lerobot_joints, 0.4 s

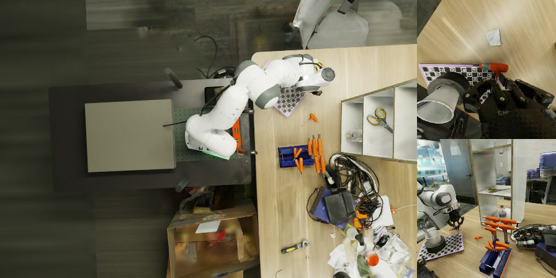R joints 55 46 -28 -110 31 144 136, 535 260 78, -4 -5 -100, 77 -63 0, 15. Camera 44 -2 1996, -4 -1 -100, 100 -1 -4
{"j1.pos": 55.1, "j2.pos": 46.0, "j3.pos": -28.3, "j4.pos": -109.8, "j5.pos": 31.4, "j6.pos": 144.5, "j7.pos": 135.9, "grip.pos": 19}

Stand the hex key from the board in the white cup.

{"j1.pos": 55.5, "j2.pos": 45.0, "j3.pos": -28.7, "j4.pos": -110.3, "j5.pos": 30.6, "j6.pos": 143.8, "j7.pos": 136.8, "grip.pos": 0}
